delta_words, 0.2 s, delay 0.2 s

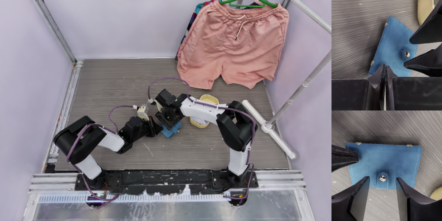R 10 904 437, -24 94 22, 68 0 73, 41. L -42 916 427, 64 43 64, 73 -59 -34, 0. Camera 949, -1 87 50, 100 2 0

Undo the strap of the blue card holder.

R right 8 down 19 near 8 tipnear 2 cw 1 tipright 2 close 1 L down 7 near 3 cw 2 tipleft 1
